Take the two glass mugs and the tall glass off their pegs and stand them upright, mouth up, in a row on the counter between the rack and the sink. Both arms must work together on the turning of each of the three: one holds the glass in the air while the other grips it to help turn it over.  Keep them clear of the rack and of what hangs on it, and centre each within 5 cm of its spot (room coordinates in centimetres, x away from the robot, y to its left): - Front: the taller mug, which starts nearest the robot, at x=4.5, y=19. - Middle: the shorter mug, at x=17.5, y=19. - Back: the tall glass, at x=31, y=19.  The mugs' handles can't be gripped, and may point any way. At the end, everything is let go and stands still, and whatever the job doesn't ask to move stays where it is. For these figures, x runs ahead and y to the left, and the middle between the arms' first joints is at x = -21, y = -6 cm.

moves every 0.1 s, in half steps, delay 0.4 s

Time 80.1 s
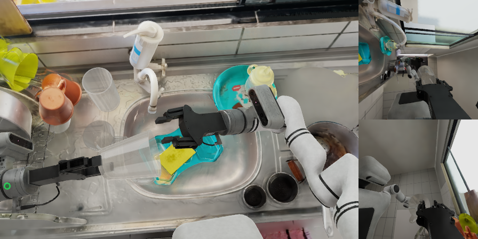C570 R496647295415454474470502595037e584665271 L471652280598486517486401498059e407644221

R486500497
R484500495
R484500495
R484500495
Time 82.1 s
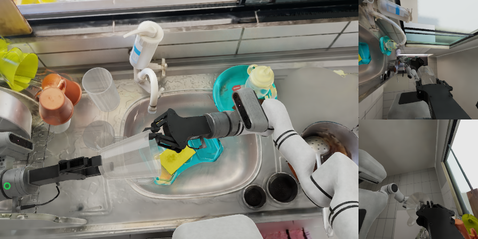C570 R488647293415454474469503595007e580665271 L471652280597485517486401498059e407644221

hold
L478504496
L458506492
R496508500499502490494 L444488497500490500500
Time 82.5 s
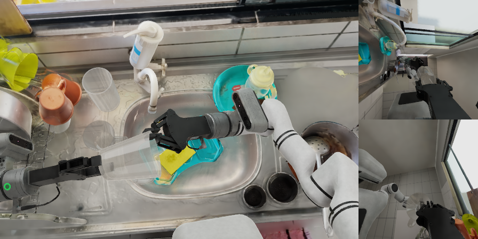C570 R488647292415454474469502595007e580665271 L471652280597485517485401498062e407644221

R492518499500506480494 L442470501500482500500
R498514502501506484494 L456478500498486500500
R500516504500506482494 L464472501498484502500
R494524501498506474494 L459456507498476502500
R496520502500508478494 L461462505498478502500
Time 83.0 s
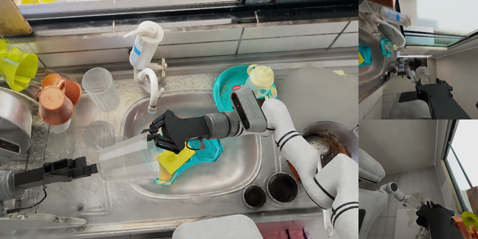C570 R487649292413458474470505595007e583666270 L463650279596484521485401496062e406643220

R496522502502508476494 L466472501498482502500
R492530499501508468494 L466468503498480500500
R492534501501510464494 L478480502498488500500
R494532503501512462494 L492498499
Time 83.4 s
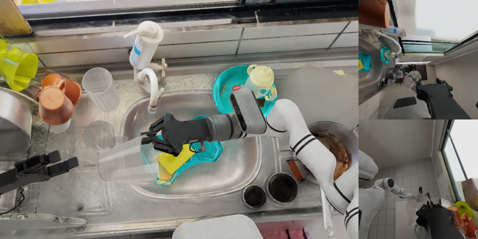C570 R485653292407472478475510596007e593666268 L454642280593484534485401494062e405637212

R494532501501510462494
R492530501503510464494
R490532501503510464494
R490530501503510464494
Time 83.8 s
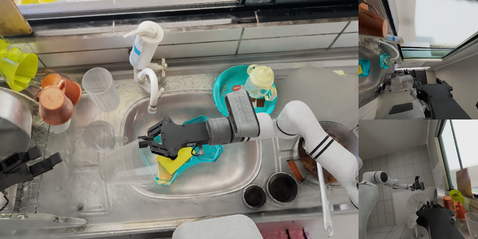C570 R483659292401494484483516597007e603661268 L449636281589484543486401492062e404633205

R490530503503508462494
R488530505505508462494
R485528507507508464494
R481528506507508464494
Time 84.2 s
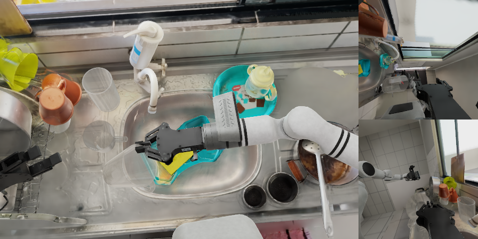C570 R481667291402520491495521598007e609646274 L449637281589484543486401493062e404633205

R477530506507506464494
R472528504507506466494
R464536503507506468494
R456544502507504468494
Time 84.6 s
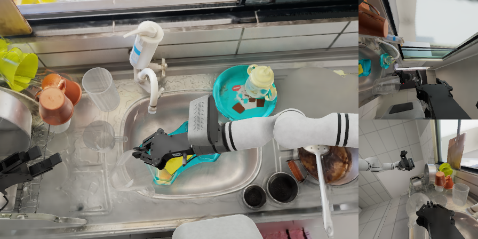C570 R479675290410543495506524597007e605624284 L449637281589484543486401493062e404633205

R464528497504502480494
R466534497507500487494
R462550499505500484494
R456558496507498485494
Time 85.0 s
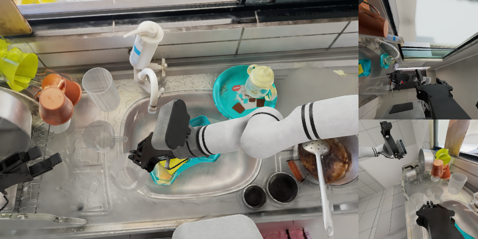C570 R475686291426567501520520596007e580598287 L449637281589484543486401493062e404633205

R452556496503500486494
R452550498503500490494
R462532497
R466524497500500498494e489558509
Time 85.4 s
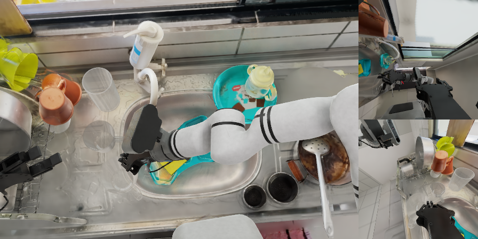C570 R468695291435576504525517595007e564597285 L449637281589484543486401493062e404633205

R466520503e497566512
R471520508
R482520502
R478510500
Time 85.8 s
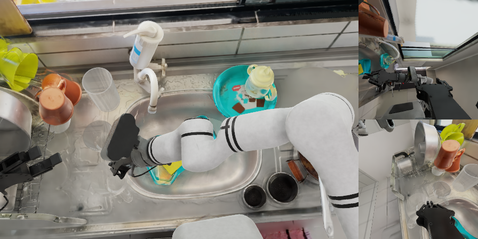C570 R461704291440580505526514595007e554605284 L449637281589484543486401493062e404633205

R482510500e498538502
R484508501e500538502
R490508503
R496510504
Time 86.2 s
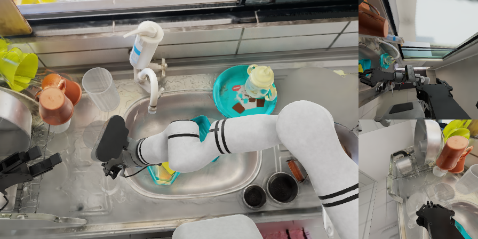C570 R456707291440580505526514596007e552613285 L449637281589484543486401493062e404633205

R494508503
R496510504
R496506502e504522500
R496500502e504518500
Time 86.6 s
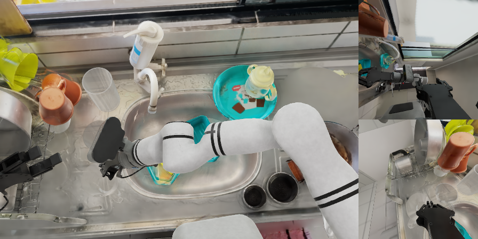C570 R454710291441580505526514595007e552619285 L449637281589484543486401493062e404633205

hold
hold
hold
R500500502500500500518
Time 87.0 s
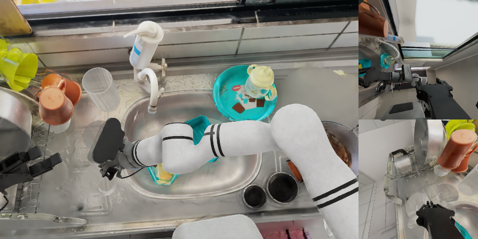C570 R453711291440580505526514595007e552622285 L449637281589484543486401493062e404633205

R500500502500500500518
R500500502500500500515
hold
hold
hold
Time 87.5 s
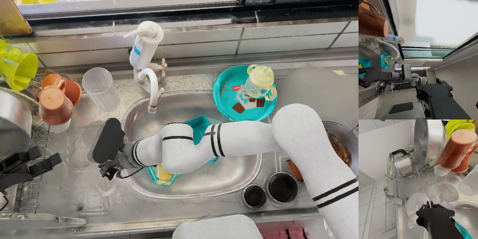C570 R453711291440580505526514595015e552623285 L449637281589484543486401493062e404633205

hold
R504478500
R510456499
R524440498
R536436497
R554436497502500498538
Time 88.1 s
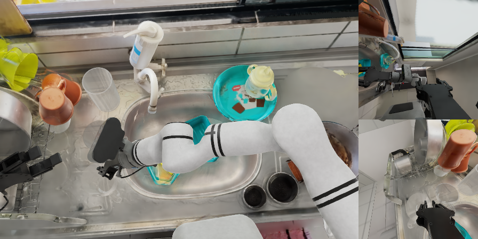C570 R453711291440580505526514595024e553622286 L449637281589484543486401493062e404633205

R565434493502500500538e569452512
R577434490504500500527e584456509
R583438491502500500508
R585438491
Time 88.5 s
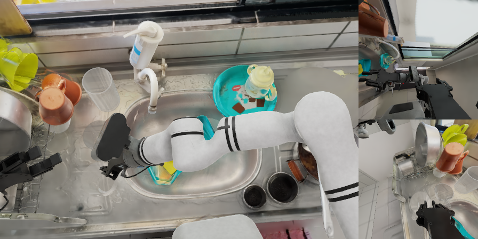C570 R459700289440580504527515595029e559613287 L449637281589484543486401493062e404633205

R585438491
R552462498
R520488506
R504498502
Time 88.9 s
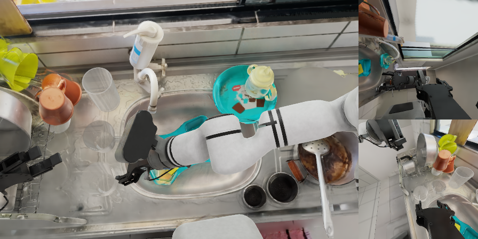C570 R474687286440580504526515596061e574604289 L449637281589484543486401493062e404633205

hold
hold
hold
hold
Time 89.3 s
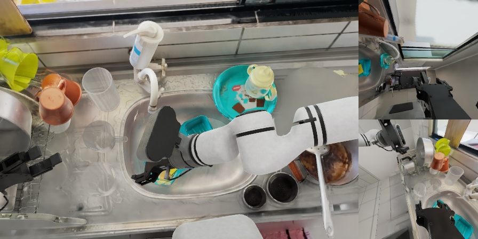C570 R482681285440580504526514595061e583599287 L449637281589484543486401493062e404633205

hold
hold
hold
hold
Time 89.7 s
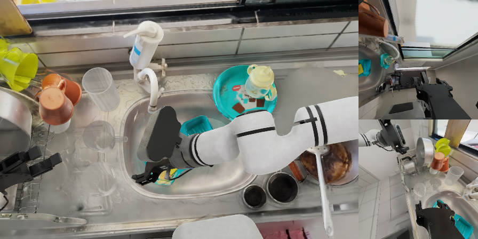C570 R482681285440580504526514595061e583599287 L449637281589484543486401493062e404633205

hold
hold
hold
hold
